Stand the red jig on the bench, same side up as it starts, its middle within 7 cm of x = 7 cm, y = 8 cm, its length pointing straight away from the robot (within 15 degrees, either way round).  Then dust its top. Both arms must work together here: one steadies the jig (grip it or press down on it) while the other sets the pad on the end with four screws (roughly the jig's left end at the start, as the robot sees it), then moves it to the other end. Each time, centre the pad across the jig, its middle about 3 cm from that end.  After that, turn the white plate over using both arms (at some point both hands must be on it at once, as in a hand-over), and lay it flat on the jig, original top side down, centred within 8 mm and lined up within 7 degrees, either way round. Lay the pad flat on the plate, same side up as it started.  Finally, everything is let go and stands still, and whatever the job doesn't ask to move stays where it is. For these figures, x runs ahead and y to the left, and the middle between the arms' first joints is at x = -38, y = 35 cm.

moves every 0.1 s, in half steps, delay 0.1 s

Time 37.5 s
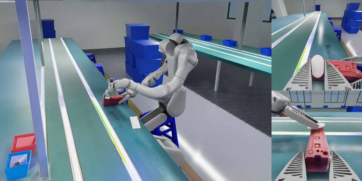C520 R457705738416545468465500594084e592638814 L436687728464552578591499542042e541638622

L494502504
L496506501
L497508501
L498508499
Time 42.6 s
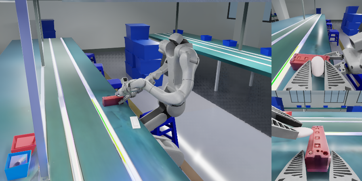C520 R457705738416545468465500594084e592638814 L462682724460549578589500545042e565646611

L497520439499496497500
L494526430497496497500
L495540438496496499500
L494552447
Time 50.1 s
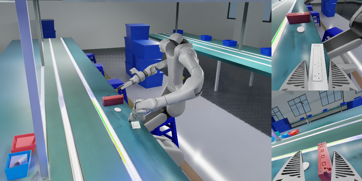C520 R462677739418536456467532589100e609626810 L498706645491566575599498513074e581610585

R501496498 L488496498499500504460
R501496496 L494498500499498502460
L498502499500498500460
L500502500500500500460
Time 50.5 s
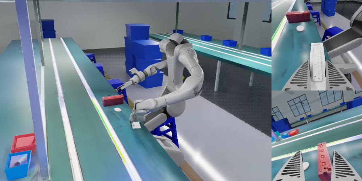C520 R462676738418536456467532589100e609626809 L497705645490566574599500514052e580609585

L500502500500500500460
L499502502500500500460
R500502494492500497500 L499472497503496497490
R498500487484500496500 L498440493506494494490
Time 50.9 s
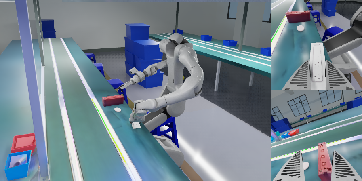C520 R463676738418536455467534588100e610626808 L498704645490565575599498515052e580609585

R498500493488502498500 L495454490504496495490
R496498488484502498500 L483462505510488491490
R495498479474502497500 L473454522519480482490
R493498478470502495500 L466462530523478478490
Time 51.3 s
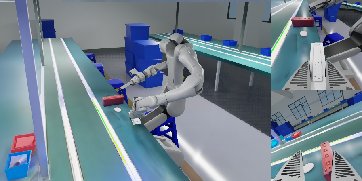C520 R463677734419532451468546583100e610629806 L495694647489559580597488522052e580607584

R492498480470504495500 L461474537524478481490
R493496478470504495500e504526465 L462478539524478481490
R492496480470502495500e502526465 L464482540523478478490e477508504
R493498478470502495495 L466482541523478477490e479508505
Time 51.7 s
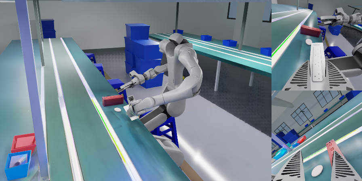C520 R462676729419523446471564571100e610633801 L488690655484546587589468533052e577610585

R496502477472502496495 L459476536522478480490
R493498478472504496500 L461480537522478480490
R492496480470504495500 L465482538523478478490
R492496480469504497500 L466482541523478477490
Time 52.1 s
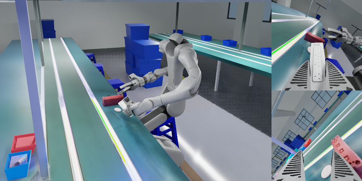C520 R462676724419516443474577558095e610637796 L481685662476535591578451539052e575612586

R492498480470504495500 L468482541523480478490
R490498481470502495500 L468482541525480479490
R492498480472502496500 L468482541525478479490
R493500478472502496500 L469484544523478478490
